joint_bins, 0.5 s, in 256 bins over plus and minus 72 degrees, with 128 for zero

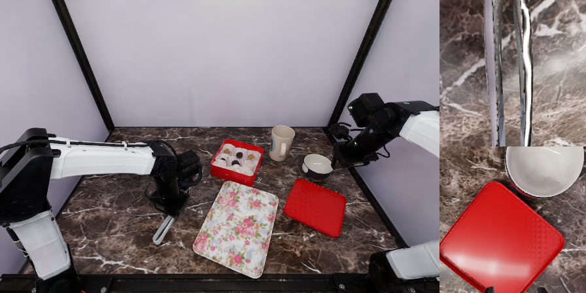R joints 11 76 73 -67 0 -1, 285 -360 193, 33 5 -94, 15 -99 0, 29. L joints -52 102 71 -60 -1 -27, 193 155 62, -1 1 -100, -42 -91 -1, 23. Camera -171 11 658, 76 0 -65, 0 -100 0

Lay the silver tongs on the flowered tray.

128 128 128 128 128 128 76 110 171 191 112 128 111 0
